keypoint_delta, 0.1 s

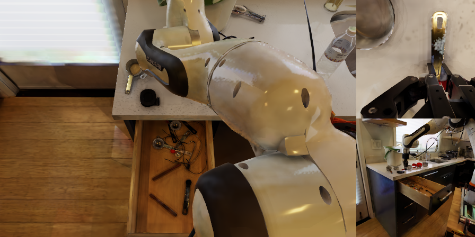R 7 677 463, -2 100 -3, -45 -4 -89, 13. Camera 691, 0 89 46, 100 0 0

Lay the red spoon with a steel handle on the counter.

R502499502515499523499501491
